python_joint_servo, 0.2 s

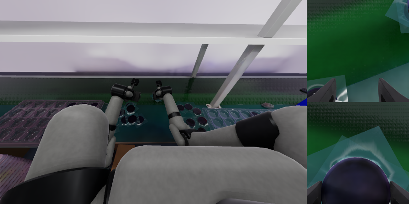R joints -2 -22 -14 -89 -21 60 -2, 641 17 29, 65 16 -74, 24 -97 1, 62. L joints 2 22 -1 -133 10 79 -15, 552 178 98, 63 -22 -74, -33 -94 0, 40. Torso joints 575. Base. Camera 65 60 556, 69 0 -72, 1 -100 1
right.servo_j([-0.035, -0.391, -0.243, -1.552, -0.361, 1.041, -0.042])
right.gripper.move(0.062)
left.servo_j([0.032, 0.383, -0.026, -2.322, 0.182, 1.386, -0.267])
left.gripper.move(0.040)
torso.move(0.575)
base.move(0.000, 0.000, 0.000)

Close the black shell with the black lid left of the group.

right.servo_j([-0.019, -0.391, -0.243, -1.543, -0.363, 1.043, -0.032])
right.gripper.move(0.051)
